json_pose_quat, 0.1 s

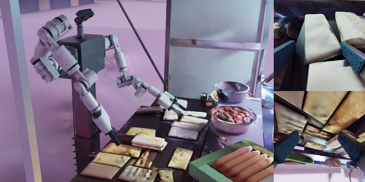R 457 -503 131, 43 25 -87, -50 86 0, 75. L 645 179 17, 87 -2 -49, -2 -100 0, 87. Camera 990 -1678 847, -32 88 -34, 94 34 0
{"right": {"position": [0.457, -0.503, 0.131], "rotation": [0.248, -0.252, 0.933, 0.068], "gripper": 0.075}, "left": {"position": [0.645, 0.179, 0.017], "rotation": [0.006, 0.864, -0.007, 0.503], "gripper": 0.087}}

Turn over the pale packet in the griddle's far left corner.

{"right": {"rotation": [0.248, -0.251, 0.933, 0.068], "gripper": 0.074}, "left": {"position": [0.644, 0.178, 0.016], "rotation": [0.003, 0.865, -0.004, 0.502], "gripper": 0.077}}
